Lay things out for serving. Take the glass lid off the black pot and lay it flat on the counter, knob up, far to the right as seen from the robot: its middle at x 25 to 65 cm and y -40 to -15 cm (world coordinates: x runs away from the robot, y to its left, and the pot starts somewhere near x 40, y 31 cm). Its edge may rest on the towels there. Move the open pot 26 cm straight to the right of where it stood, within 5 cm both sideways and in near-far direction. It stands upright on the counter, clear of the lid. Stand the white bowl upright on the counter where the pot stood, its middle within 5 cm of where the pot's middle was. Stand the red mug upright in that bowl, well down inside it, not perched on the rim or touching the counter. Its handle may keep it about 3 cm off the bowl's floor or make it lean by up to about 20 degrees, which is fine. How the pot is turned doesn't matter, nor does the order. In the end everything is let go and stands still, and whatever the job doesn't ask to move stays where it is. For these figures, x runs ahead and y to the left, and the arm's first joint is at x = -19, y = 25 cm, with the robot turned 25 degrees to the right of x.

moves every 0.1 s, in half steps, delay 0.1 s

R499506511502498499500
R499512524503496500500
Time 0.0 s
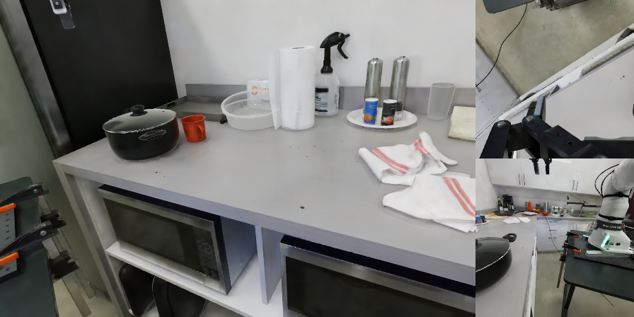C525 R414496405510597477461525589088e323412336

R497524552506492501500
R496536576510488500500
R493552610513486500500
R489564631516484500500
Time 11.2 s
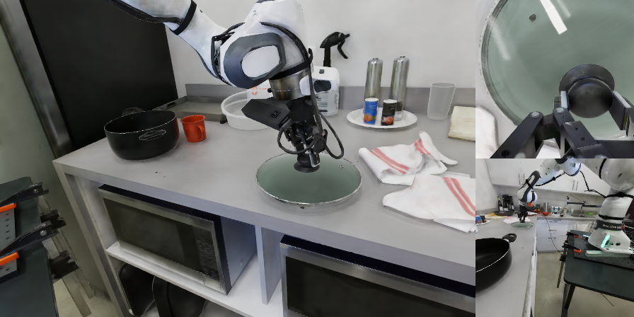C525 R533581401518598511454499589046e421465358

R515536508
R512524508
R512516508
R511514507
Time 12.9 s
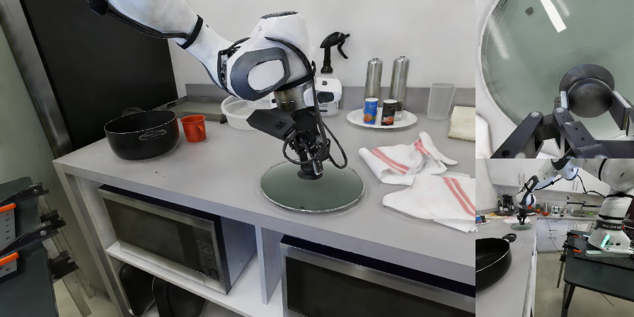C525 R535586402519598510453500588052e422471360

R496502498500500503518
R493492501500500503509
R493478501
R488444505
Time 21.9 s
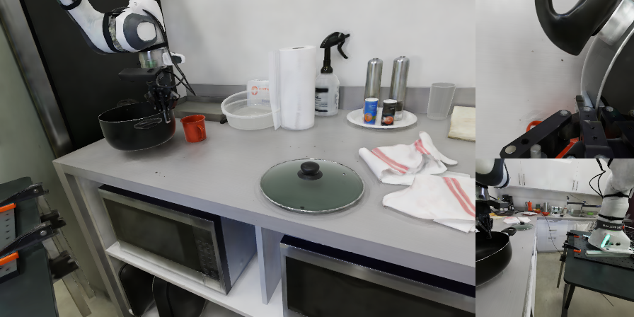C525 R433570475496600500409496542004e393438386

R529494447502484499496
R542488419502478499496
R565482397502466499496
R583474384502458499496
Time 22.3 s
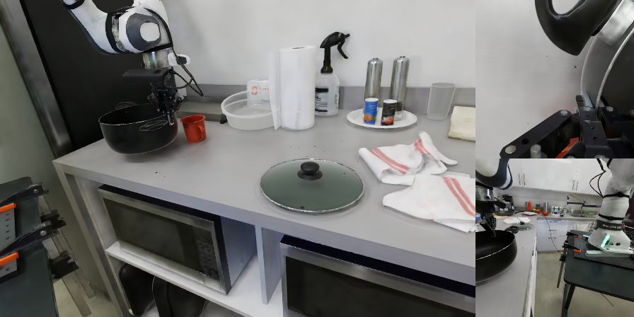C525 R438571469496600500406496535004e394438382

R606474399502448499496
R620476416502442499496
R630484444500442500496
R638490469497444500496
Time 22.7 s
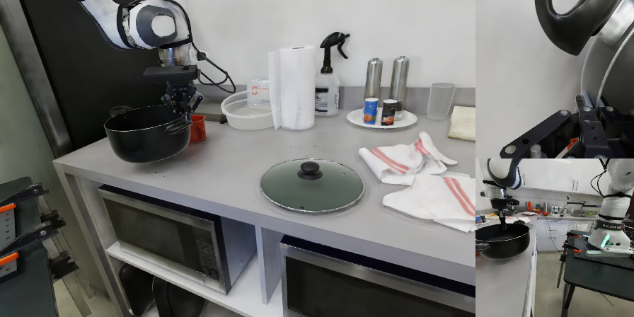C525 R456568453496600501401496510004e399437374

R646500504497446500496
R651508525497446500496
R646520553497452500496
R640528571496458501496
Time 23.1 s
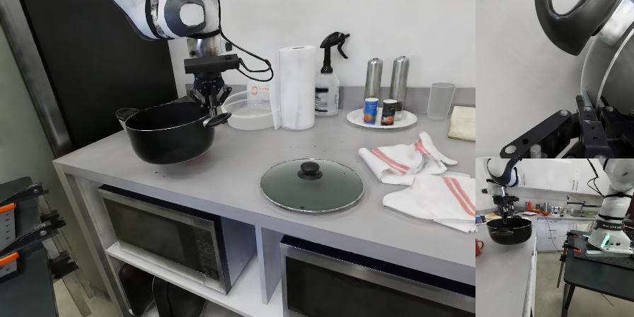C525 R476564451497600501402497481004e406444372

R607556567496472501496
R579580557494484499496
R548588536492492499496
R528584515490496498496
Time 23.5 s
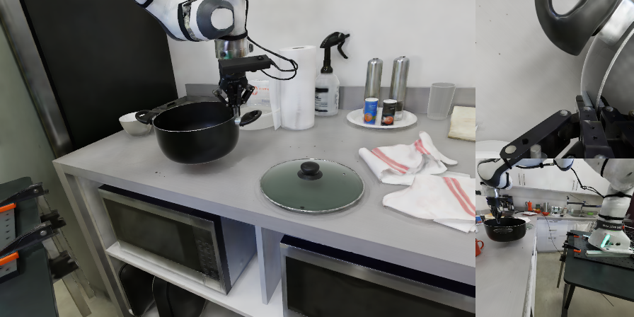C525 R491569459496600503406497467004e413461378

R520566502490498498496
R516548494489498496496
R516526494489498496496
R513514494488498495496
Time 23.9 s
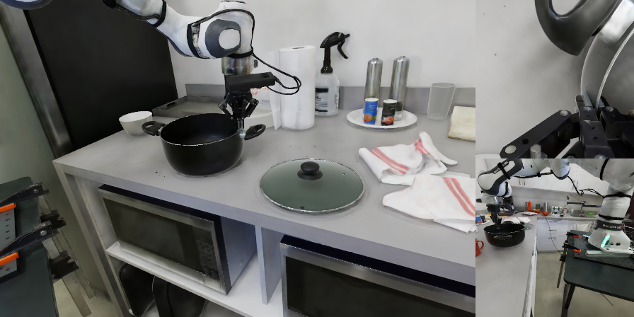C525 R492579461494600503406496467004e415470381

R511512494488498495496
R506514492488498495496
R505514491488498495496
R504514489489498496496
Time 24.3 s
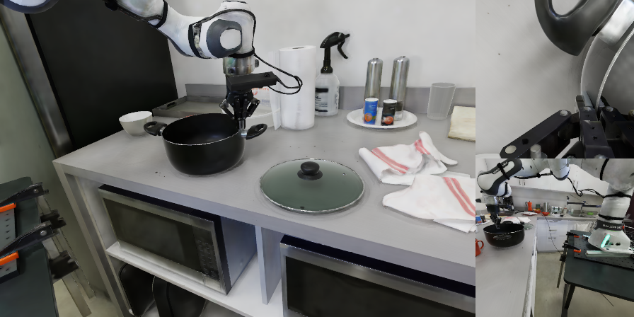C525 R493579462495600503406496467004e415472381

R504512492490500498496
R503508495493502498496
R503506497
R502504496
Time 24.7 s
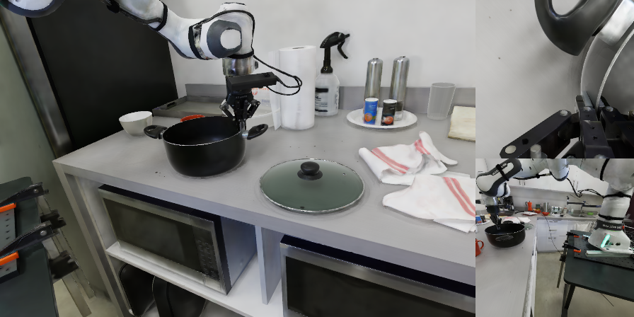C525 R494580461496600499406496465004e415473383

R502504496
R500504497
R500504497
R500504497
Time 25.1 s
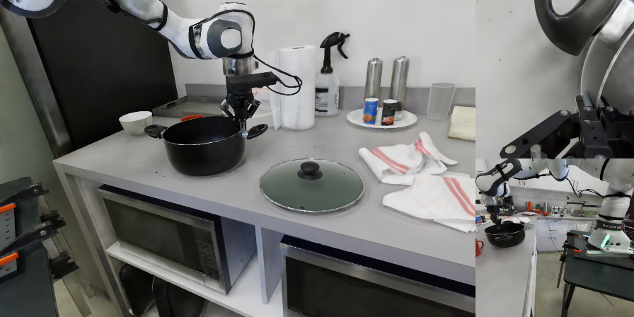C525 R494580461496600498406496466004e415473383

R499504498500500500531
R499504498500500500531
R499502498502498499530
R497504500500498500520
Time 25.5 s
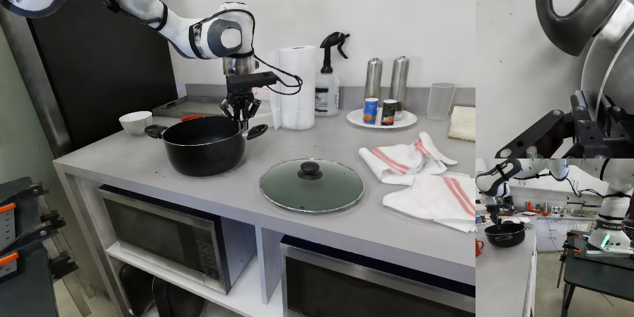C525 R494580461496600498406496467024e415473383

R497488500500498500510
R497474500
R497436503
R497402503
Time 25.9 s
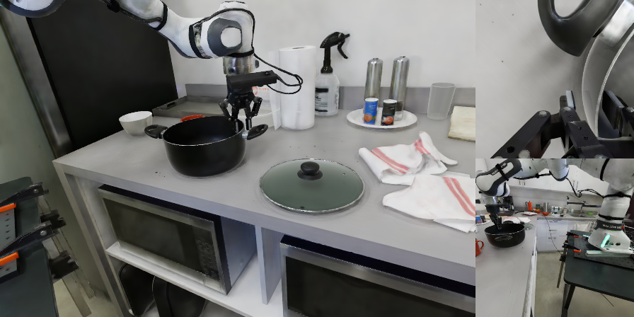C525 R495579461497600498406496467035e415472383

R462384526501504504500
R426380551502510506500
R382412580503518510500
R351446593500522513500
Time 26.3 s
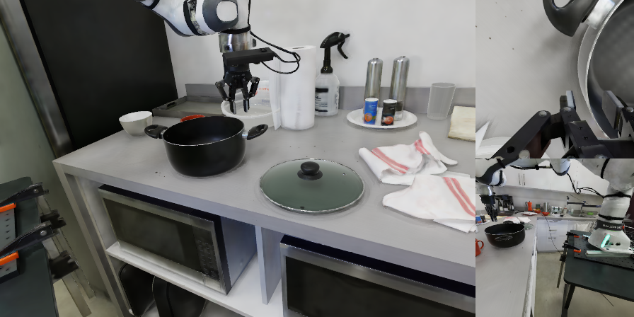C525 R490561467497600499404497471035e411464384

R335474598500524516500
R333486597500526516500
R336492594500528516500
R342490592502528514500
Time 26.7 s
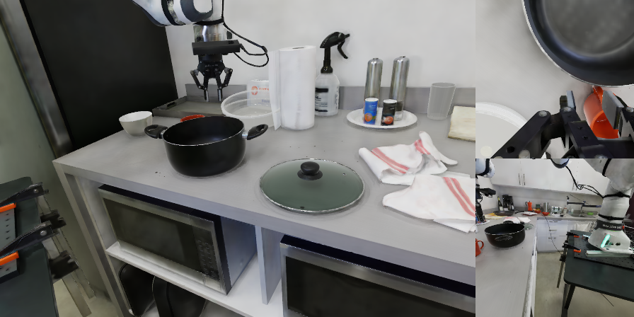C525 R467558484492600498402492483035e405459390

R345492592502528514500
R348494592502528514500
R349500594502528514500
R349504597502528514500
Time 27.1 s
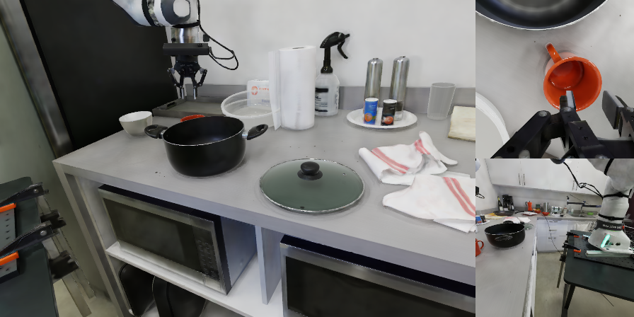C525 R445558500487599499401487497035e399458397

R350512598503528513500
R353520604504528515500
R366524601504526515500
R380526602506526513500
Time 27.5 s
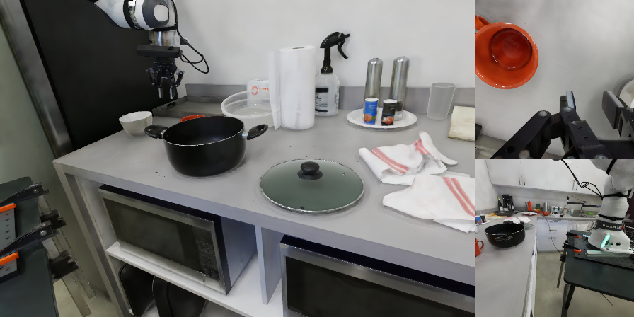C525 R425558511484599499402484509035e393459404

R402524592507524512500
R421522581507520512500
R446516563508516509500
R466512549508512509500
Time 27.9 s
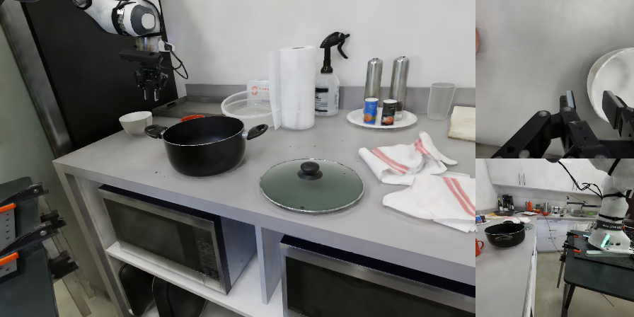C525 R407561523480598501404481519035e387464410

R483508535506508508500
R492506525506506508500
R495506519505504506500
R494504515505504506500
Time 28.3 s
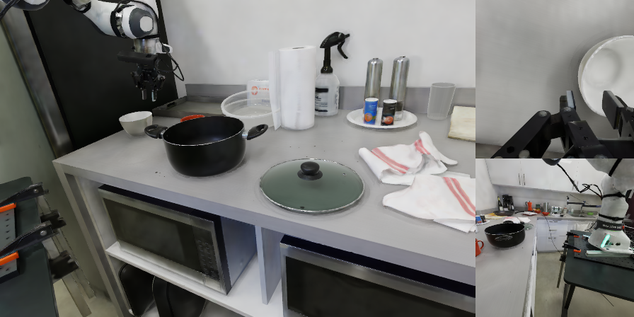C525 R406562526480598502404480521035e386467412

R493504514505504506500
R493504514505504506500
R495504512504502505500
R498504510
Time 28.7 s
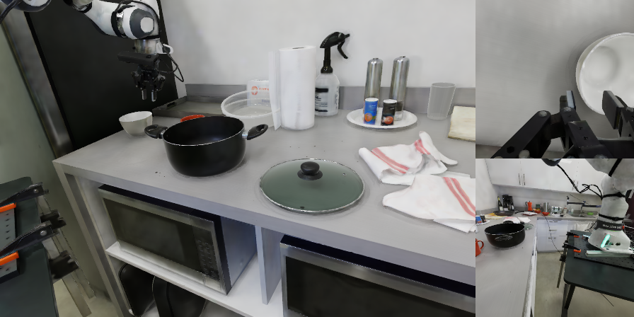C525 R405562527478597503405478523035e386467412

R499504508
R501502504
hold
hold
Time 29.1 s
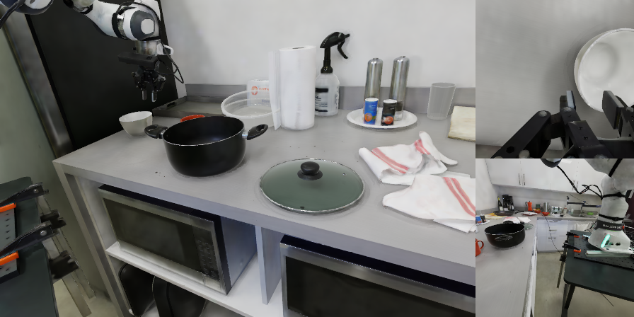C525 R405563528477597505406477523035e386468412

hold
hold
R496514498
R492530499
R484564503
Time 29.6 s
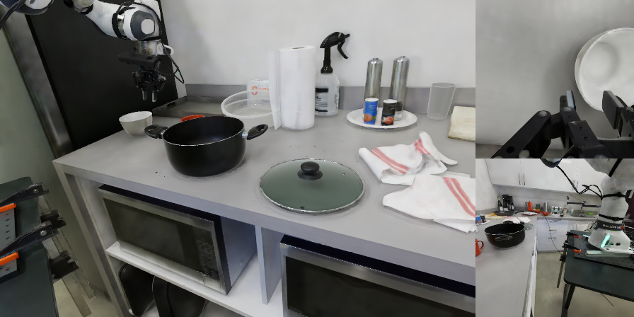C525 R405563528477597505405477523035e386469413

R475592505
R473604505
R475602505
R484576506
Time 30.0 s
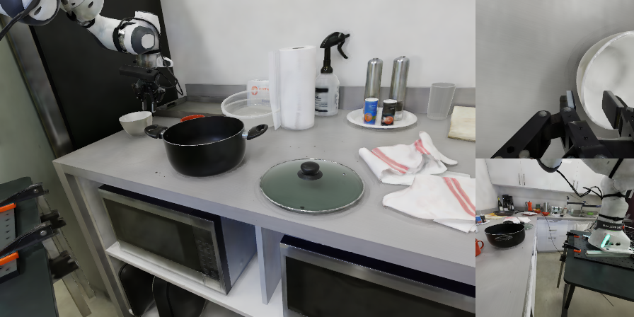C525 R401578528477597505406476522035e385475415

R492552506
R499524506
R504508505
R507500502
